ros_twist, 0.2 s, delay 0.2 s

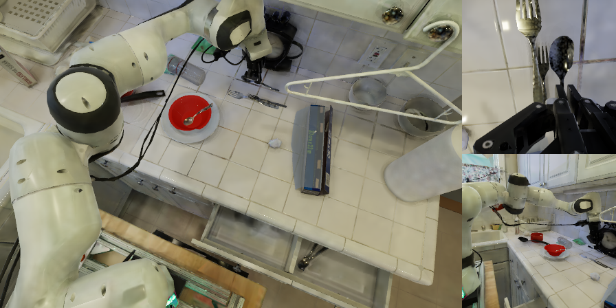R 740 -28 85, 1 -20 -98, 100 -4 2, 9. Camera 166 -173 811, 35 15 -93, 40 -92 0

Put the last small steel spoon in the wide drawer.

twist: {linear: {x: 0.000, y: -0.002, z: -0.004}, angular: {x: 0.01, y: 0.01, z: -0.01}}
gripper: {position: 0.000}
